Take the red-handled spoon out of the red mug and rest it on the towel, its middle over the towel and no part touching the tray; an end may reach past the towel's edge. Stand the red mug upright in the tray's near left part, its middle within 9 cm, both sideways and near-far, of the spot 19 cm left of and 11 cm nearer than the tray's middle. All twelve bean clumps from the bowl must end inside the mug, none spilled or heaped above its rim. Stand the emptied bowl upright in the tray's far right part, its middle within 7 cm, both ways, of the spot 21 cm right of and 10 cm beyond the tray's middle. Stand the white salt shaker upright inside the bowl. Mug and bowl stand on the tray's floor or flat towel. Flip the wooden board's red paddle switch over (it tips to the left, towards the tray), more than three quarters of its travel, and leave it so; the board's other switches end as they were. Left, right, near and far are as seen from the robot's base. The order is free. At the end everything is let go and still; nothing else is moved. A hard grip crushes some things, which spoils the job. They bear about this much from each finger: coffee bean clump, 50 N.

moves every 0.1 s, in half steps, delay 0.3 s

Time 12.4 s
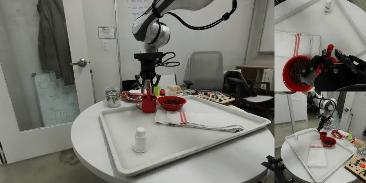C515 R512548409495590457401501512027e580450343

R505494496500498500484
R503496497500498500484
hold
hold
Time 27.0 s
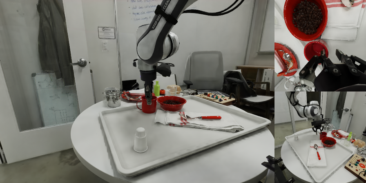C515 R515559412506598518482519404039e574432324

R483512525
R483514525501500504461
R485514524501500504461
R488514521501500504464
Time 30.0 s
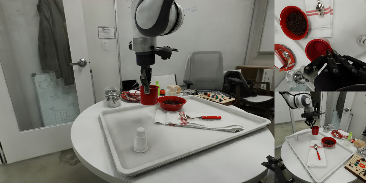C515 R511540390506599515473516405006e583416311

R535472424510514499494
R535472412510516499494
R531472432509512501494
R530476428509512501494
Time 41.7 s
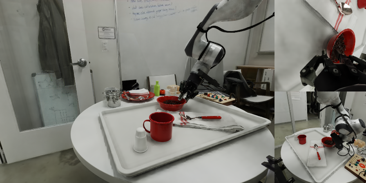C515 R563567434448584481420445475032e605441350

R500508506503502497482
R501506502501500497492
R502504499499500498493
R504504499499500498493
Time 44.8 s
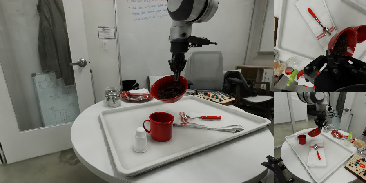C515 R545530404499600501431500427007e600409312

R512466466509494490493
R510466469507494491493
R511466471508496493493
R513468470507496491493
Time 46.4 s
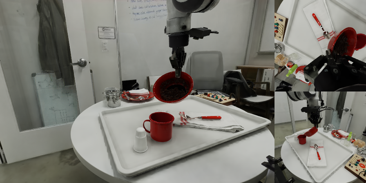C515 R545524395508599511440514422007e604405304

R501504502
R499504503
R498502505
R498502505
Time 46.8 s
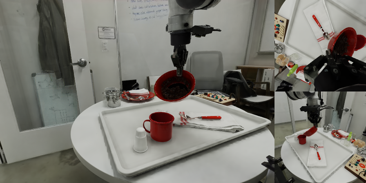C515 R546523394509599511439514422007e605404302

R498502505
R496502506
R487508494506500494493
R477514483514500487493
R467520471519500483493
R461524461521500482493
R460514452528500477493
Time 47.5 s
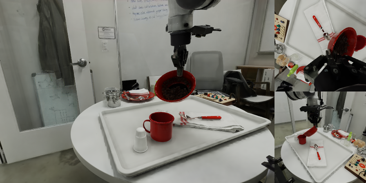C515 R546523394511599512440516422007e605404302

R464500451533500474493
R470490455532500476493
R476486462527500480493
R481486469524500483493
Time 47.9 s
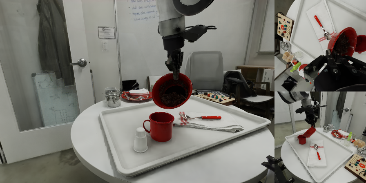C515 R541525389522594525442533425007e602405301

R485486476522500484493
R485488476522500484493
R481488475522498484493
R478490474519498483493
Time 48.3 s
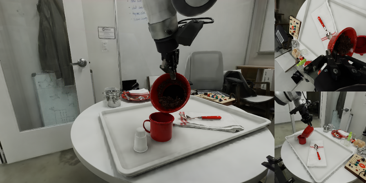C515 R537523384532587538447550431007e600405299

R474492473519498483493
R472494474521500482493
R472496474521500482493
R472498474521498482493
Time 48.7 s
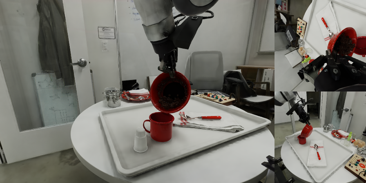C515 R536521380539579547452561437007e598405297

R472498474521498482493
R472498474521498482493
R472498474521500480493
R472500474521500480493
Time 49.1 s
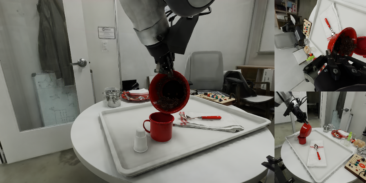C515 R533519376545570556457571445007e594406296

R469500473521498480493
R469504473521498480493
R472504474519498481493
R475506477517498483493
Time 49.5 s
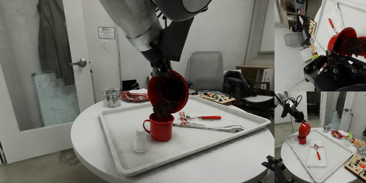C515 R530518373550560563463580453007e588408295

R478508480514500485493
R485508486509500489493
R485508486509500489493
R487508486509498489493
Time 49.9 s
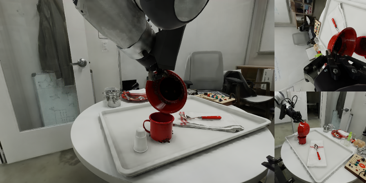C515 R527517369554549568469587462007e582411294

R485506482510498486493
R485508482509498489493
R488508485507498489493
R490510491504498492493
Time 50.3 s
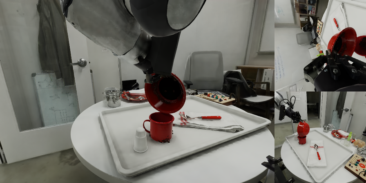C515 R525517368556544570472590466007e579413294

R495508493502498493493
R496508495
R498506494
R498506494
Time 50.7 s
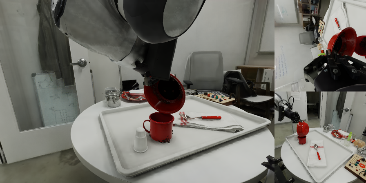C515 R524517366557540572475592469007e576415294

R498506494
R499504496
hold
hold
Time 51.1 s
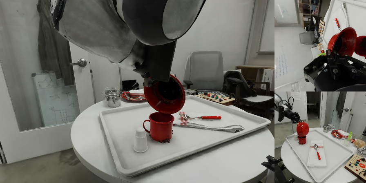C515 R524518366557539572476592470007e576416294

R501498504
R501498504
hold
hold
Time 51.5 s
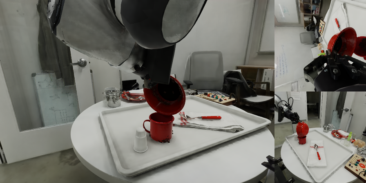C515 R523518365557538573477593470007e575416293

hold
hold
R515478520484500510493
R531456540473500520493
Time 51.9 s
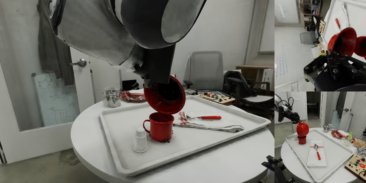C515 R523518366558538572477593470007e575416293

R548456559462502530493
R568464567456502537493
R567480547462502532493
R569498540464500531493
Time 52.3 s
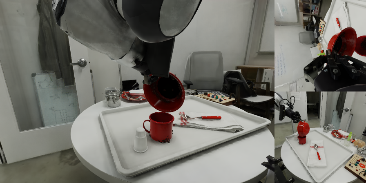C515 R524515370557542571476591465007e578414294

R565510535462498532493
R550516523467498528493
R555518532466502531493
R557520535466504535493
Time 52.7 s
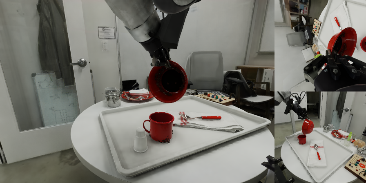C515 R532510382551561561464579451007e591407296

R545520525473504531493
R549524532476510536493
R549532532477516542493
R536526517482514534493
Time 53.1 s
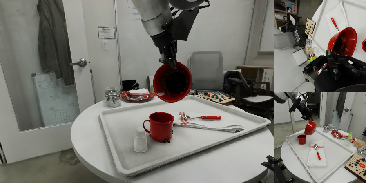C515 R540513389543575550455566440007e598405298

R540530524481516536493
R541536526480520541493
R529530517485516535493
R538534529485518537493
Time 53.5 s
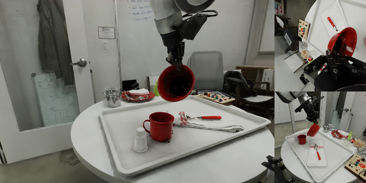C515 R547516396536585539443553437007e602404300

R540540535482522540493
R528536526487518534493
R534540537485520537493
R536544543484522539493
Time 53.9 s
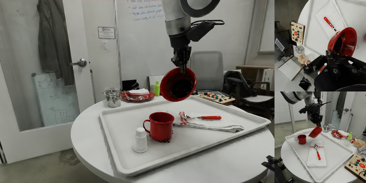C515 R553521401526592529431538439007e604404302

R526536533488520534493
R535538545488522534493
R537540551488524538493
R526530544490520533493
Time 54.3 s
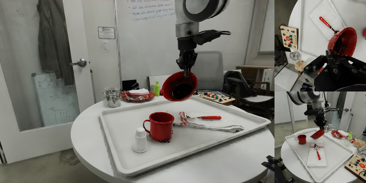C515 R559527406513597518421521442007e605405306

R534532556490522533493
R534536562487526536493
R523528553490522531493
R531534559488524532493
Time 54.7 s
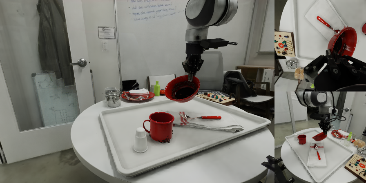C515 R566532411500600509414505448007e605407311

R534538560485526535493
R523528547487522530493
R532532555483524531493
R536534560481526536493
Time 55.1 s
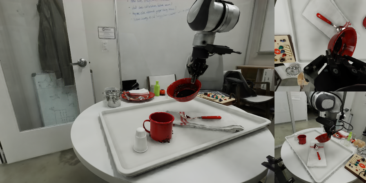C515 R572537417486599504410489457007e605410318

R523526549485522531493
R533532558484524533493
R534538562481526536493
R522528552485522531493
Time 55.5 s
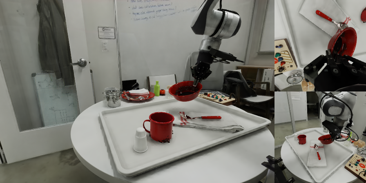C515 R577542423473596497410474466007e607415326

R529540558484524533493
R529548558483528536493
R527558558485524531493
R526564557491518522493
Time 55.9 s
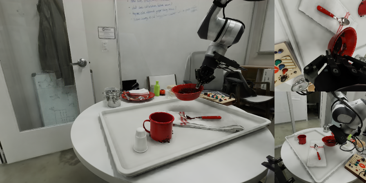C515 R583548429460592493411460477007e610421335

R520560550494512515493
R505540539498510511493
R500530532499510509493
R499522528499510509493
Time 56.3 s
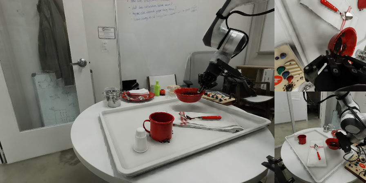C515 R589556435451586490415450485007e614430344

R503520527499510509493
R506518523499510509493
R507518521499510509493
R507516519499510509493
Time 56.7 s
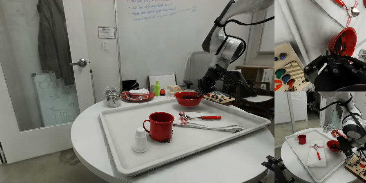C515 R589562438450586490415449485007e614435348

R505516520499512509493
R505514520499512509493
R504512518499512509493
R503506516499510509493
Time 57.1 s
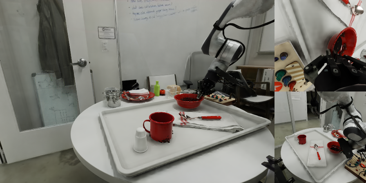C515 R590566439451586489415449485007e615438350

R505506513499510509493
R504506511498510507493
R504504511498512507493
R503504509498512507493
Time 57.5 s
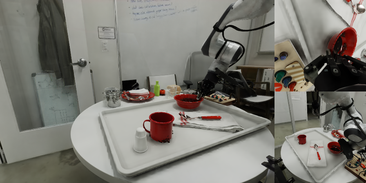C515 R590567440450586490415449485007e615440351

R503504509498512507493
R505504509498510507493
R505502509499508504493
R502500506
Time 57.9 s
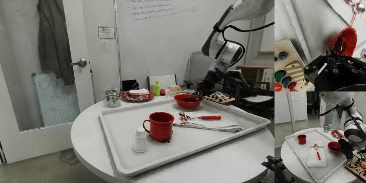C515 R590567440449585490416448486007e615440351

hold
hold
hold
hold
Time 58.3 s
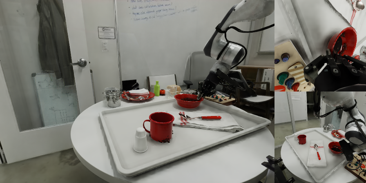C515 R591568442446584491417445489007e617441352

hold
hold
hold
R500500500501500497525
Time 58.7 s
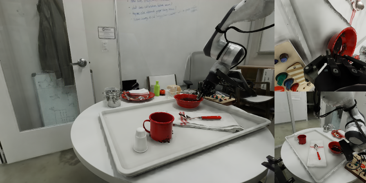C515 R590568441446584491417445489007e617441352

R500500500501500497525
R500500500499500498524
R501500497499500498515
R503500497499500498505
R505502496
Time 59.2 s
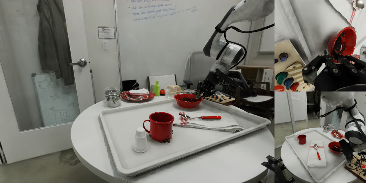C515 R590567442446584492417445489022e617441352

R505502496
R505500496
R504500494
R504500494
R502500495
R502500495
R518456496
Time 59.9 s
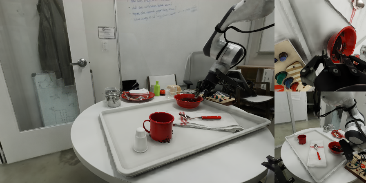C515 R590567442446584492417446489032e617441352

R535412498
R513392470499500496500
R485384438497502492500
R452418411496502489505
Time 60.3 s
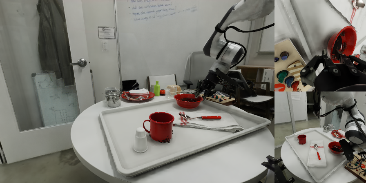C515 R591566443447584493416446490032e617439351

R435452398495502487505
R431480399497502486500
R453496421498502488500
R460500427500502487500
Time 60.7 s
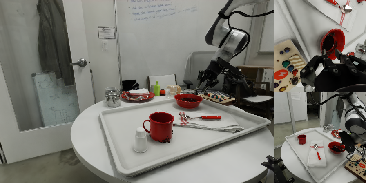C515 R589552439449586494415449491035e616429344

R459496430500504487500
R451494426500504487500
R457492439500502489500
R453490438500502489506
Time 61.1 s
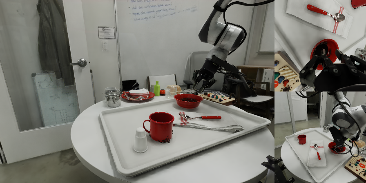C515 R579551428454589494412454493037e611422336

R450490435502502489506
R443490429502504487500
R454490442501502491500
R451488439501502491500
